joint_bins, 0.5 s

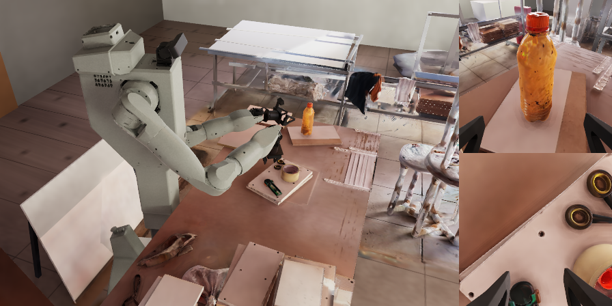R joints -51 -15 70 81 17 -40 76, 544 150 118, -8 28 -96, 96 29 1, 47. L joints 6 4 26 -91 2 20 0, 640 558 161, 87 44 -21, 45 -89 0, 89. Camera 550 -1527 1307, -10 82 -56, 99 12 0

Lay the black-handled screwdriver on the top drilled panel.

139 80 130 183 134 124 137 133 128 128 128 128 128 128 128 255
